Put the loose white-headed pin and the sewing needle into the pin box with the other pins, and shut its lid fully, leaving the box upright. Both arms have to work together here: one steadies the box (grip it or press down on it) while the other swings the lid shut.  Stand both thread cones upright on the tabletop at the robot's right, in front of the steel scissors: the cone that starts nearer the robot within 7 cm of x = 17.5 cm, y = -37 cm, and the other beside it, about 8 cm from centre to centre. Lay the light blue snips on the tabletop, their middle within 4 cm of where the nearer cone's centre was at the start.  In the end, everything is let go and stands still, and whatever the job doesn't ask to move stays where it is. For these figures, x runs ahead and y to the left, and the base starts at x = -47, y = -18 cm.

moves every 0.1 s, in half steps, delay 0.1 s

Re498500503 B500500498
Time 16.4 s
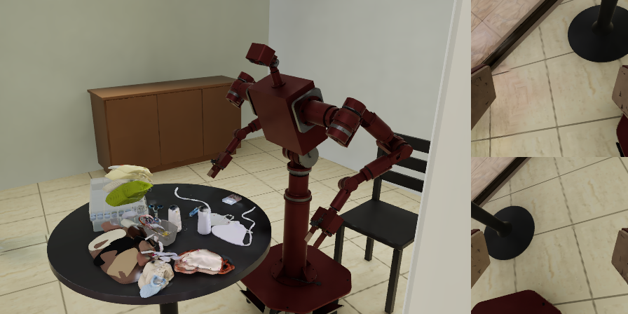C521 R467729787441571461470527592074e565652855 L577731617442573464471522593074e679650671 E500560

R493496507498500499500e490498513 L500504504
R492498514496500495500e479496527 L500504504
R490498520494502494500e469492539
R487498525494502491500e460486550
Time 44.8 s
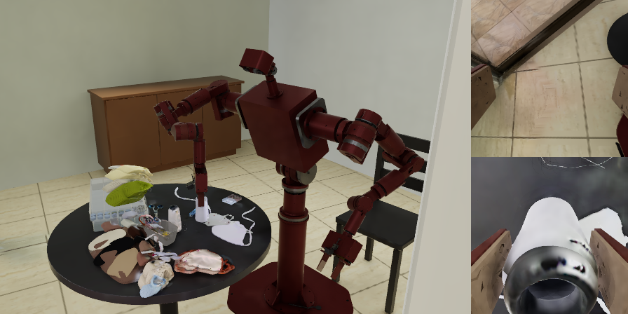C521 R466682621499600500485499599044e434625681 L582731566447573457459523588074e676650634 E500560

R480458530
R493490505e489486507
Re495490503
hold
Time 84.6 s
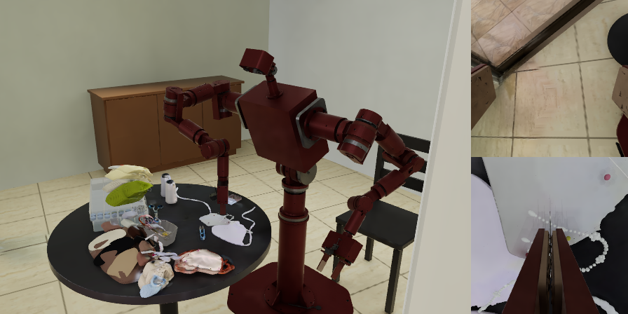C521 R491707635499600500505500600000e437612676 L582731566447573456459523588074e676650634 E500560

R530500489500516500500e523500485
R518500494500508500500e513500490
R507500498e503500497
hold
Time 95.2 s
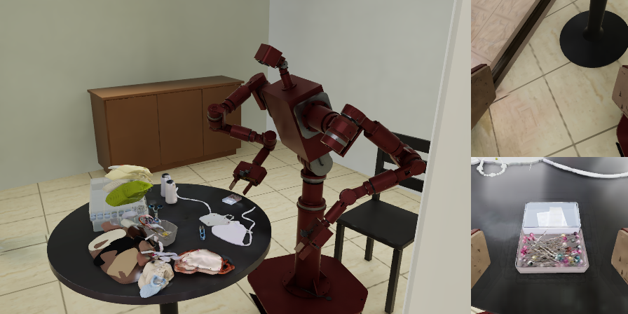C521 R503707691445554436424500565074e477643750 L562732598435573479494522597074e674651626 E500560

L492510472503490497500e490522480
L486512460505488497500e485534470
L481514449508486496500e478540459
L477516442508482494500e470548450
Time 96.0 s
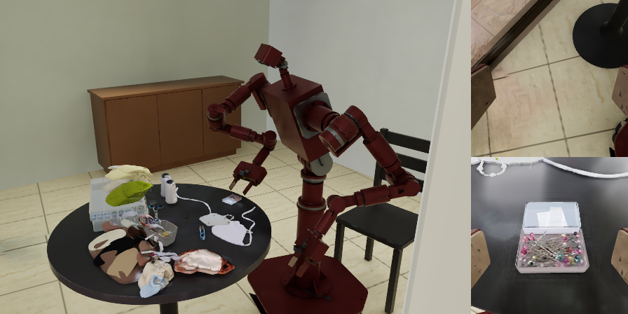C521 R503707691445554436424500565074e477643750 L554738577449582476471510595074e661667606 E500560

L466492443516480489500e436544420
L466482449516482489500e431534416
L470474452517486487500e427526415
L475464456516488484500e423518414
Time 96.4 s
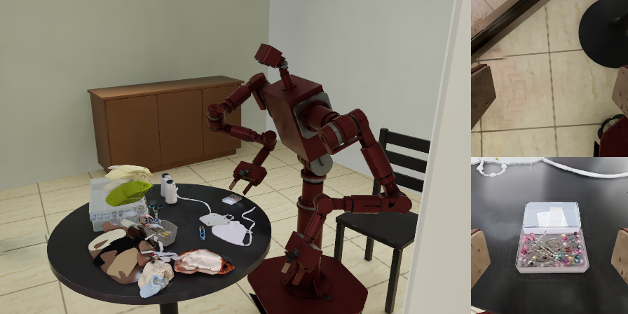C521 R503707691445554436424500565074e477643750 L548735565461590481459501591074e647675589 E500560

L479452461516490482500e423508415
L486442466515492482500e426498419
L496434469512494483500e433488423
L505428472510496482500e439480429
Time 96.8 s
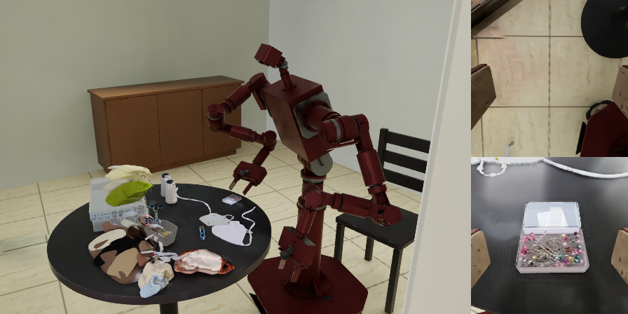C521 R503707691445554436424500565074e477643750 L546724558475596490453497588074e632675571 E500560

L513426475506498481500e444476435
L518424477504500482500e450472441
L524426478503502484500e458468448
L528430480503502486500e466468455
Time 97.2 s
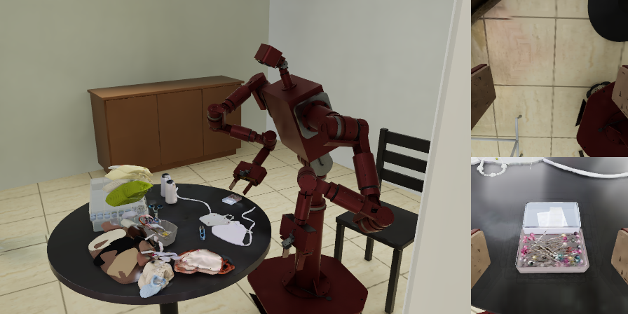C521 R503707691445554436424500565074e477643750 L551708554490599494453500588074e621670559 E500560

L530436480501500485500e470470463
L527444484500502487500e475474468
L523454487499502491500e482478477
L518468491498500493500e490484484
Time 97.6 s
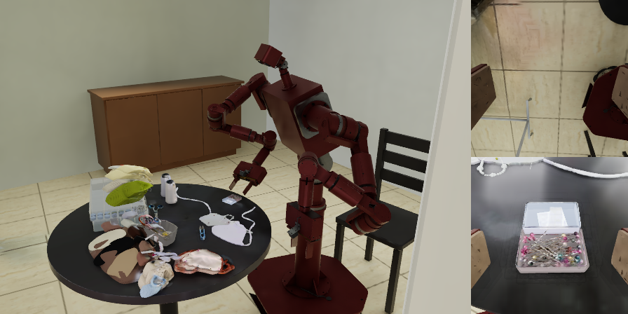C521 R503707691445554436424500565074e477643750 L557696550499600495454504588074e616664552 E500560

L510482495e494490492
L503492497e499496497
hold
hold
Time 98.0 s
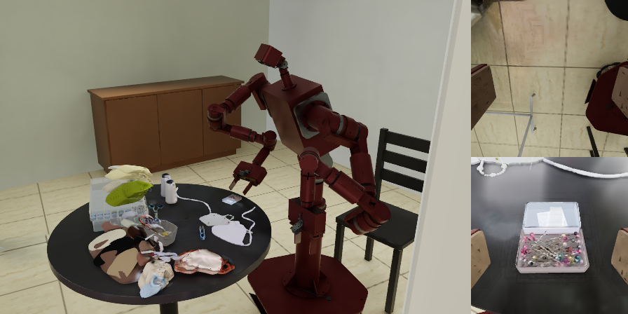C521 R503707691445554436424500565074e477643750 L558693549501600494454505588074e614663550 E500560

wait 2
L494504504e496502501
L479510518506500502500e485506501
L458518539511500504500e471512505
L438526560515500505500e453518508
L421528579517500506500e439522511
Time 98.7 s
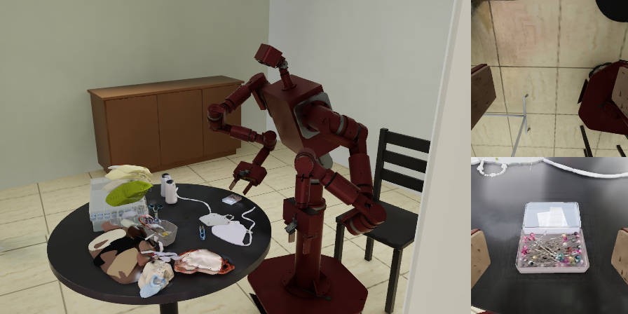C521 R503707691445554436424500564074e477643750 L550697557498600501453498588074e608665551 E500560

L408528598522500505500e423520515
L398524618524500504500e411518519
L394518635525500502500e398514523
L394510652523502501500e389506529
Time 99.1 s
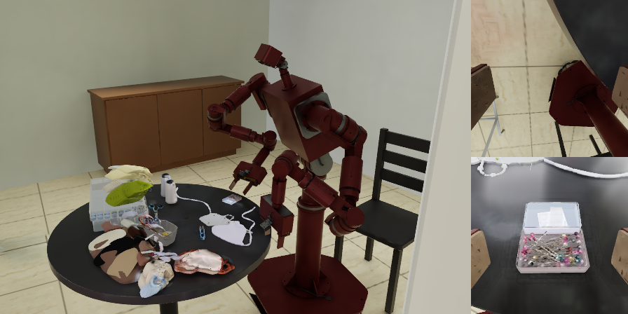C521 R503707691445554436424500564074e477643750 L529703583496598519452481586074e590668556 E500560

L400500663522502499500e379496534
L410494670518502496500e373486540
L421488674515502492500e370474548
L434484672509502491500e370460554
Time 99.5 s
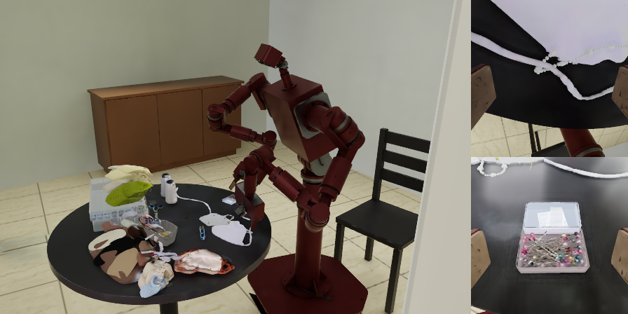C521 R503707691445554436424500564074e477643750 L509702620500594533450471582074e564666564 E500560

L450484664503500491500e373448559
L464488652497498489500e382438564
L475494639491496489500e390428571
L483500621486494491500e403422575
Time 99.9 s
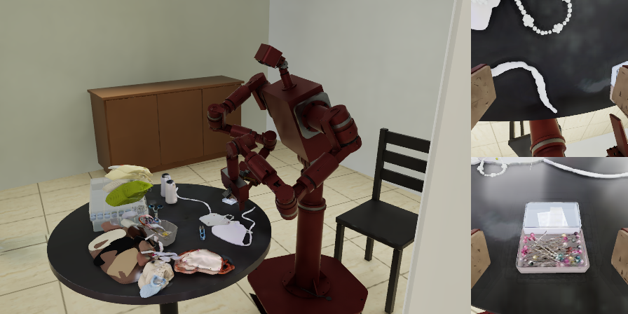C521 R503707691445554436424500565074e477643750 L501701654508594532445478581074e539653578 E500560

L487506601483490494500e418418576
L488510580480488497500e431418576
L486514563478486501500e443420576
L482518547478484503500e455426573
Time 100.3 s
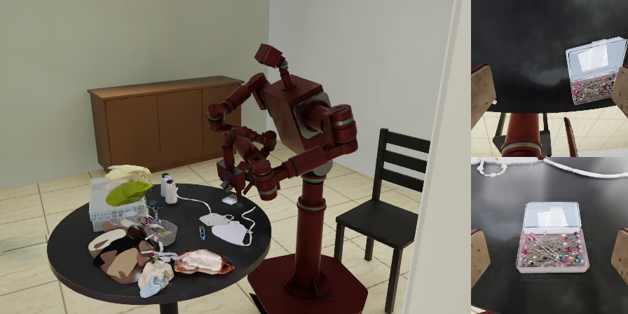C521 R503707691445554436424500565074e477643750 L499703672509598519436491577074e523637594 E500560

L481518532479484506500e467432569
L479516520481484506500e476440559
L477512511483484507500e483450551
L481510506487486508500e489462540
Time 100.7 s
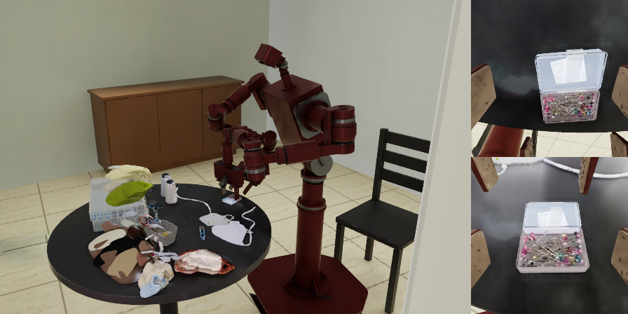C521 R503707691445554436424500565074e477643750 L495707677504600505427499568074e517624607 E500560

L485508501492492506500e495472528
L489504501495496503500e497484516
L496500501e500494506
hold
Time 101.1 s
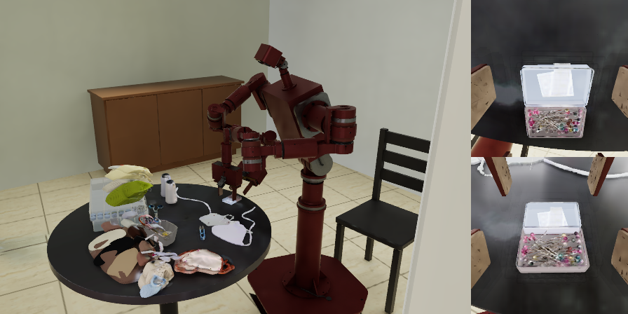C521 R503707691445554436424500565074e477643750 L492708678501600501424500565074e515620612 E500560

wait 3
R498510499501500498495 L497510497500500500492
R495520496503500499495 L494520494502502501492
R495522496502500501495e498540533 L495526496
R497522497e499550542 L498528499
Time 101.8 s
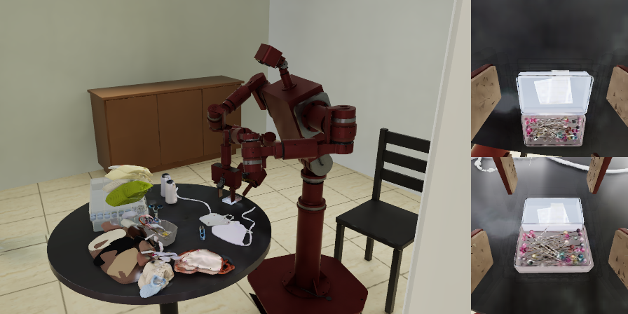C521 R503710690446554436423499564068e477645752 L491712677500600501424499565067e516621611 E500560

R496522499 L500524500
R498510499500500500481 L500512500500500500485
R500502500500500500481e501512511 L500502500500500500485
R500500500500500500494e501512511
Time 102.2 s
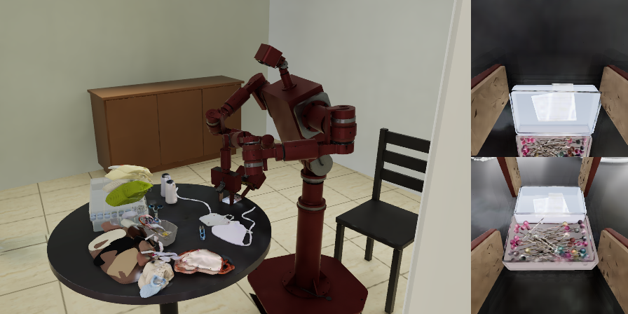C521 R502713690446554436424499564055e477650757 L491715676500600501424499565055e516623611 E500560

R500502500500500500494
R500500500500500500494
R500500500500500500504
L501490503
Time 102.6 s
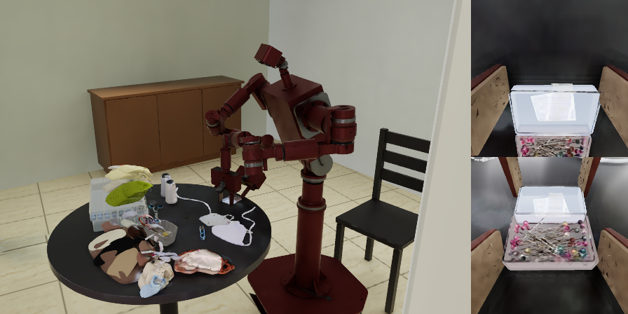C521 R502713690446554436423499564054e477652758 L491715677500600501424499565055e516623611 E500560

L503478505
Re502524526 L504472506
Re502532532 L503484503
L506488506500500500507
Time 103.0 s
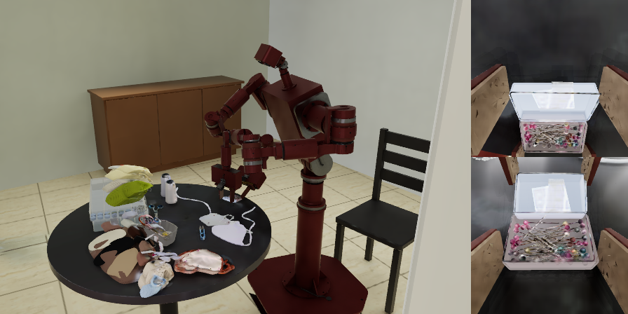C521 R502713690446554436423499564054e477654760 L492711677500600501424500565055e516621612 E500560

L511482512
L512478515
Re505528529 L507488511e501504504
Re505534535 L508494513e500510506
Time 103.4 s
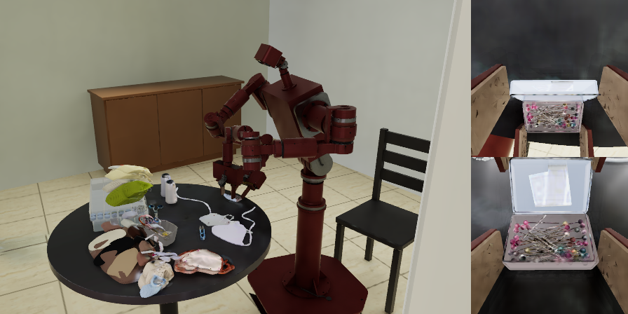C521 R502713690446554436423499564054e477655762 L493707679500600500424500566055e515619613 E500560

L517494518
L518492521
L511496516
Re505522523 L512502515
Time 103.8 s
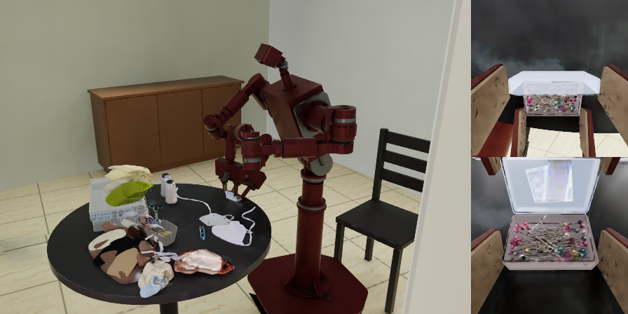C521 R502713690446554436423500564054e478658765 L496706682500600500424500565056e515620615 E500560

Re506524525 L517506518
L518508523
L510504514
L503500503500500500514
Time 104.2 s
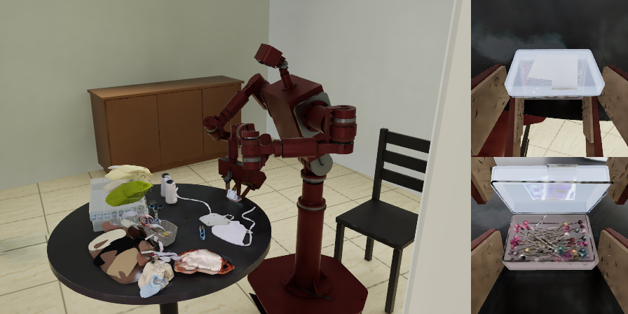C521 R502713690446554436423499564054e478660767 L499706686500600501424500565056e515620617 E500560

L500500500500500500507
hold
hold
hold
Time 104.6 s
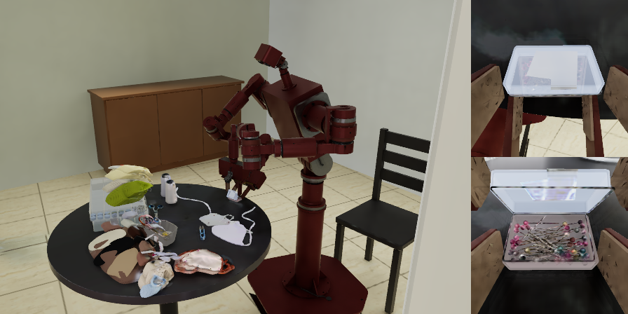C521 R502713690446554436423500564054e478661767 L500706686500600501424500565063e515620617 E500560

hold
hold
L492500491
L485500482
Re506514515 L482498479
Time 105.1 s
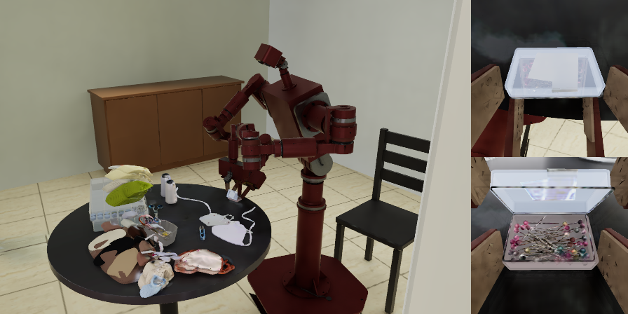C521 R502713690446554436423499564054e479661768 L498706685500600501424500565063e515620616 E500560

Re507516517 L482498479
L482498479e501510484
L485500482e503510486
L489502488500500500461
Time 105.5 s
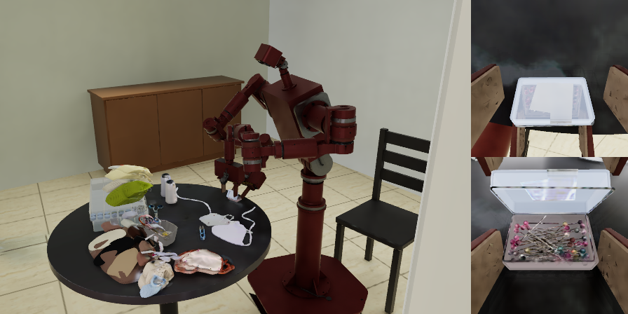C521 R502713690446554436424499564054e479662769 L494706680500600501424499565063e516621613 E500560

L491500491500500500461
L501498503500500500487
Re506514515 L513498513
Re506514515 L514500515
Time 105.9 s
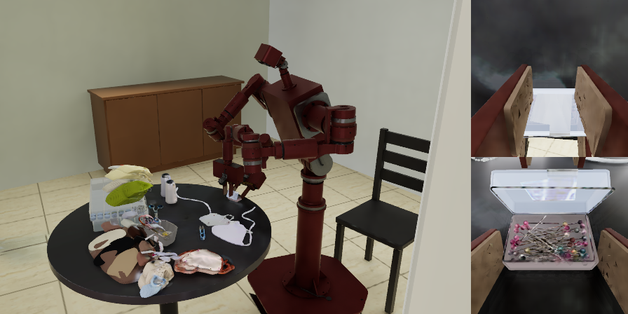C521 R502713690446554436423499564054e479663770 L494706680500600501424499565025e516621613 E500560

L512500515
L509498511
L508502509
L509504509
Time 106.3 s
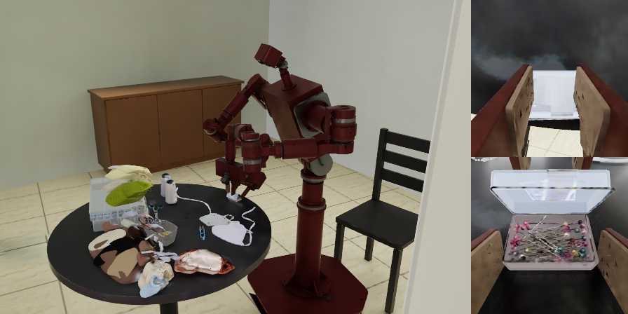C521 R502713690446554436423499564054e480664771 L496706683500600501424499565024e516621615 E500560

L509504509
L506504508
R500500500500500500514 L506504508
R500500500500500500506e505510510 L506504508
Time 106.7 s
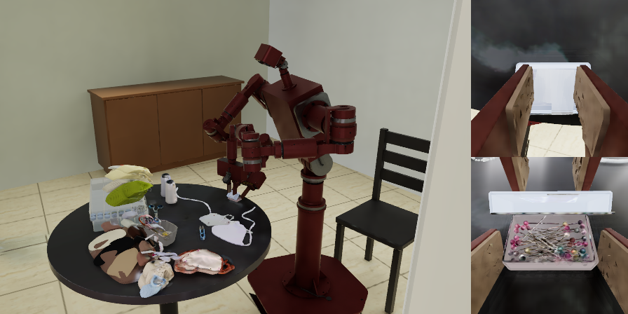C521 R502713690446554436423499564064e480665771 L498707685500600501424499565024e516621616 E500560

Re505510510 L504502506
L505502504
L504504506
L504504506e501514503
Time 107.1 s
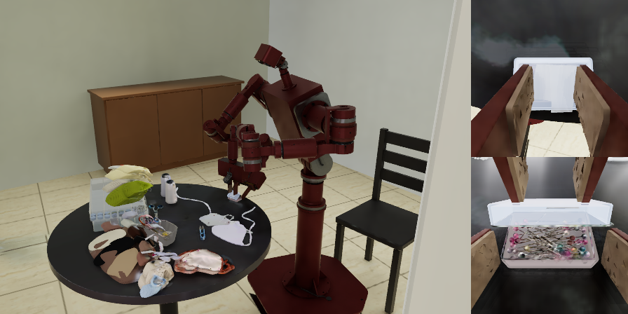C521 R502713690446554436423499564061e480665772 L499707686500600501424500566024e516622617 E500560

L503504503e501514503
L503504503
L501502503
L501502503
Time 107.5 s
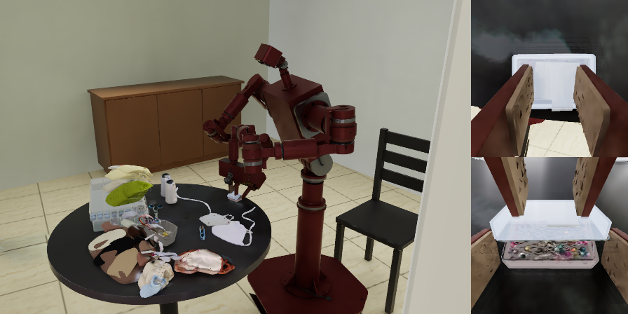C521 R502713690446554436423499564061e480666772 L500708686500600501425499566024e516624617 E500560

L503504503
L503504503
L501504503
L501504503
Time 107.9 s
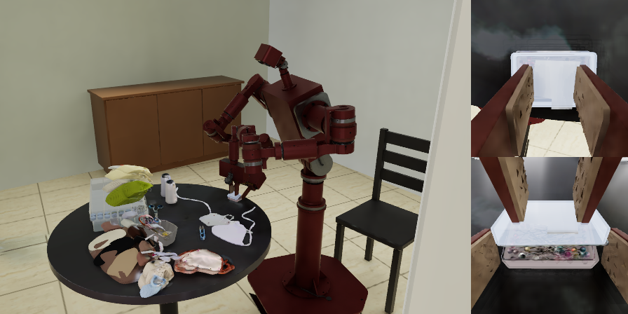C521 R502713690446554436423499564061e480666772 L500709687500600501424500566024e516624618 E500560

hold
R500500500500500500492 L502502501
R500500500500500500492e504508508 L502504501
Re504508508 L501504503
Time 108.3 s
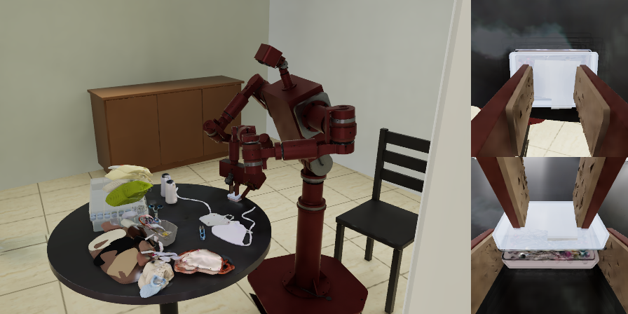C521 R502713690446554436423499564055e481666773 L500709687500600501424499565024e516625618 E500560

L501504503
L502502501e502514501
L502502501e503512499
hold
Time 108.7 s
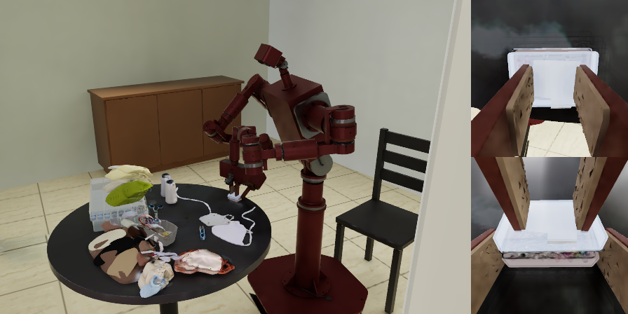C521 R502713690446555436423499564055e481666773 L500709687500600501425499566024e516626618 E500560

hold
hold
hold
L501502503
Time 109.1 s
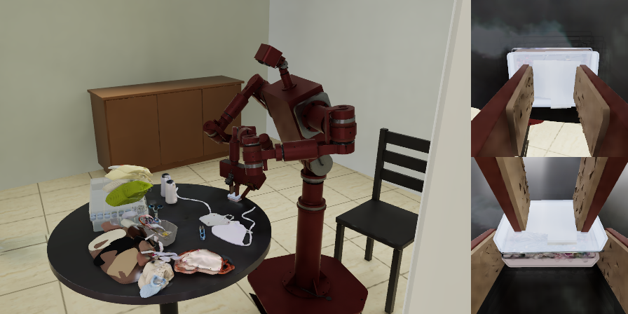C521 R502713690446555436423499564055e481667773 L500710687500600501425499566024e516626618 E500560

L500504500
L500504500
L500504500
L500506500
L500506500
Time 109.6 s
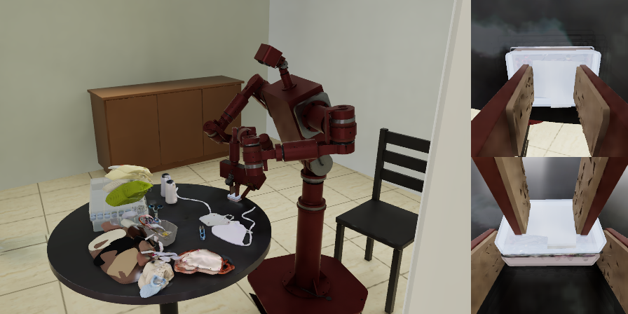C521 R502713690446555436423499564055e481667774 L501711688500600501424499565024e516627618 E500560

L500504500
L500504500
L500500500
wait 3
R500500500500500500513
R500500500500500500513
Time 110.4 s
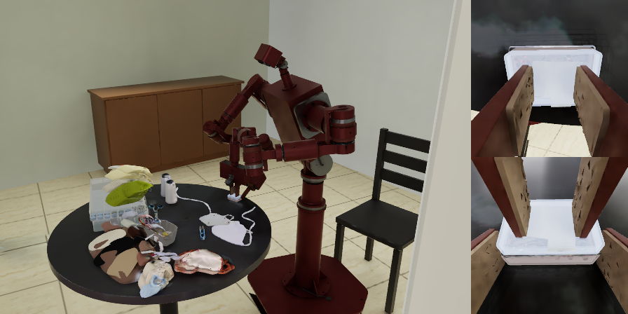C521 R502713690446555436423499564065e481667774 L501711688500600501424499565024e517627619 E500560

hold
hold
hold
hold
R500486500 L500478500500500500512
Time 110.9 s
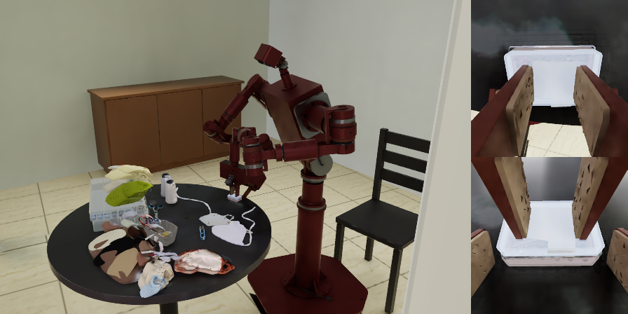C521 R502713690446555436423499564068e481666773 L501711688500600501424499565024e516626618 E500560

R500472500 L500456500500500500512
R506458508 L496442494500500500516
R512448515 L491434491500500500514
R514446515 L489432488
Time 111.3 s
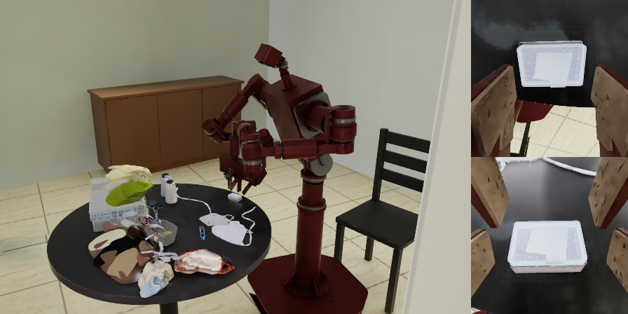C521 R503704692446554436423499564068e480665772 L500700687500600501424500565049e516621617 E500560

R508470507e503502497 L494462494e498476493
R502496501e508516513 L498492499e500494500
Re512522521 Le500500500
Re514524521 Le500500500
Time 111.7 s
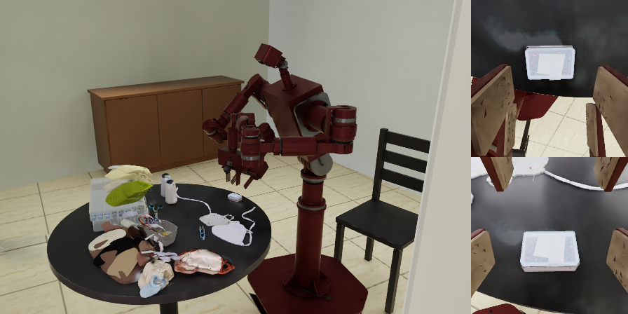C521 R505700692446554436423499564068e481666772 L499694686500600501424499565049e515617616 E500560

Re514522521 Le500500500
hold
hold
hold
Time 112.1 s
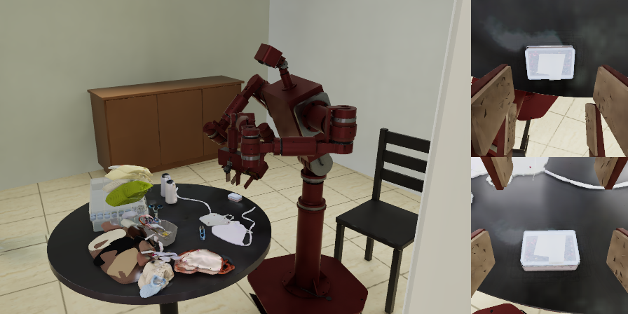C521 R505700692446554436423499564068e483669775 L499694686500600501424499565049e515617616 E500560

hold
hold
hold
hold
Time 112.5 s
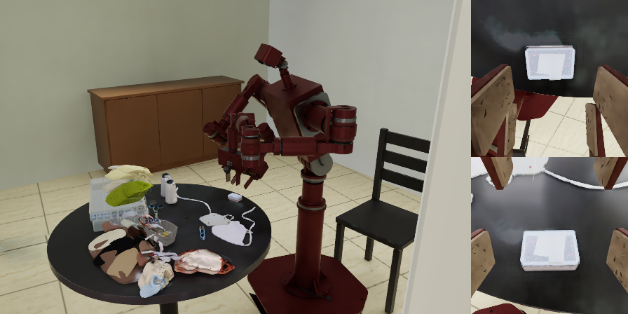C521 R505700692446554436423499564068e483669775 L499694686500600501424499565049e515617616 E500560

hold
hold
hold
hold
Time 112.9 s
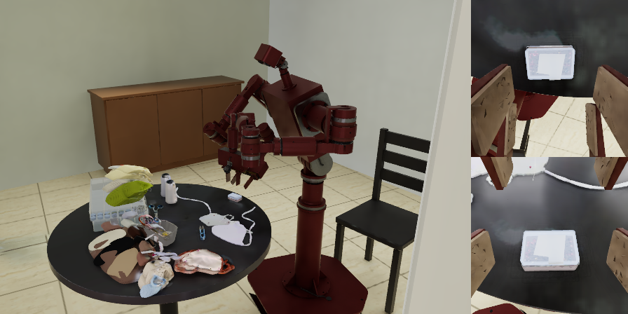C521 R505700692446554436423499564068e483669775 L499694686500600501424499565049e515617616 E500560

hold
hold
hold
hold
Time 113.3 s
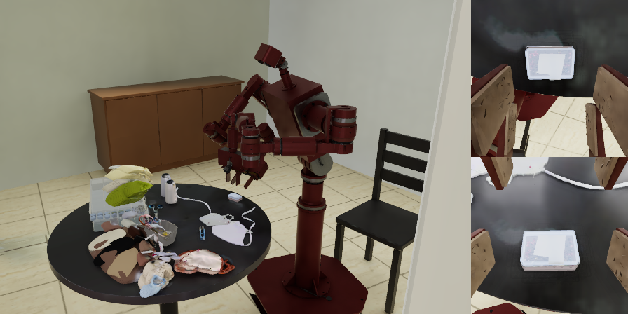C521 R505700692446554436423499564068e483669775 L499694686500600501424499565049e515617616 E500560

done
